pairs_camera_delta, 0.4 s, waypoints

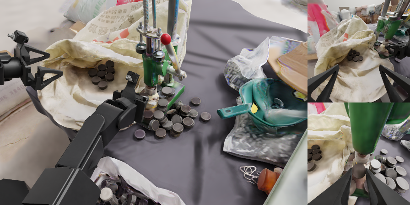R -37 -13 796, 42 -29 86, 88 34 -32, 32. L -304 -114 765, 75 -18 64, 59 61 -53, 99. Camera 665, 0 -67 -75

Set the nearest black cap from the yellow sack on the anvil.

R: position x=+12 y=-4 z=+8 rotation rx=-0.3 ry=+0.5 rz=+0.4 grip=-5 | L: grip=-1
